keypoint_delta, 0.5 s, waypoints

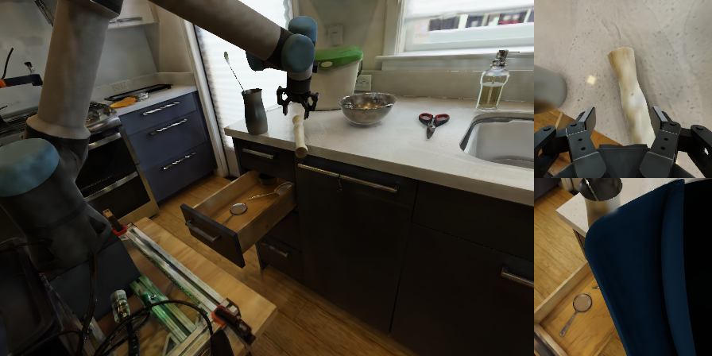R 63 285 905, -10 91 41, 93 24 -29, 62. Camera 367, -7 51 86, 99 14 0

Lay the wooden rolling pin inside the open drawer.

R493515478525521482537483519
